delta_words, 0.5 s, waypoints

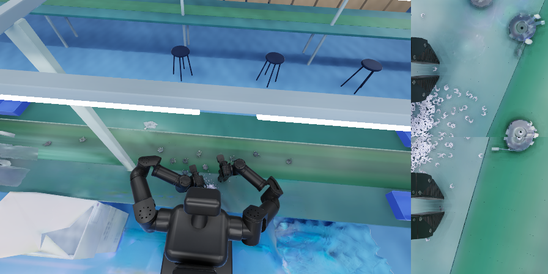R 167 1320 432, -2 100 0, 97 2 22, 19. L -16 1315 373, 1 100 1, 95 -1 31, 18. Camera 1339, 2 85 53, 100 -3 0

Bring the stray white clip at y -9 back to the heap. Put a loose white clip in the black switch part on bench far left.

R right 2 down 6 away 8 tipright 1 close 19 L left 4 down 10 away 6 ccw 1 close 18
